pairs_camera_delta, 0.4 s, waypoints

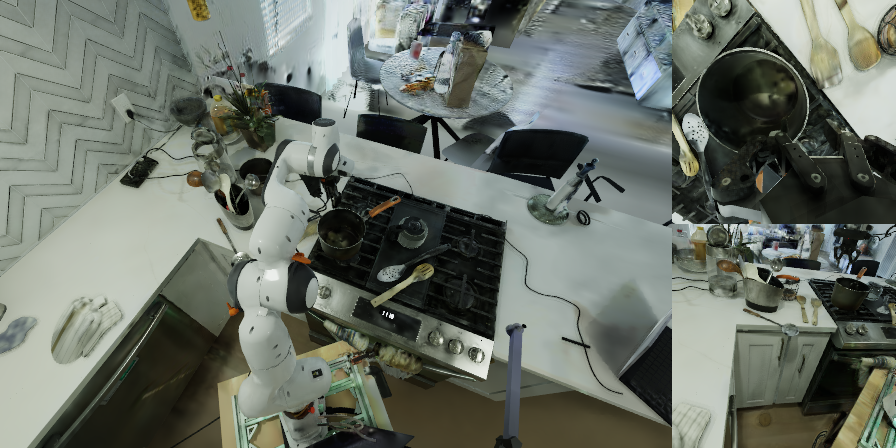R -16 -89 1122, 5 62 78, -43 -69 58, 46. Camera 1097, 0 -57 -82

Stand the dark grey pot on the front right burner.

position x=-2 y=-3 z=+13 rotation rx=-0.3 ry=-0.4 rz=+0.9 grip=-1
